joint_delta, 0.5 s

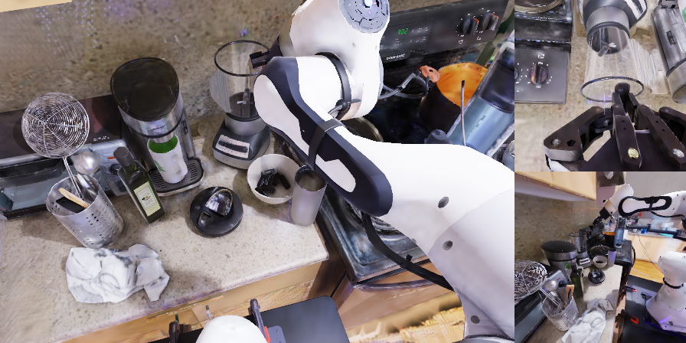R joints 55 -53 -73 -124 -45 143 -7, 569 -275 396, 71 9 -70, -10 99 3, 14. Camera -12 -60 832, 57 -18 -80, -31 -95 0

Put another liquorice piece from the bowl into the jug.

R661512382575460615501486
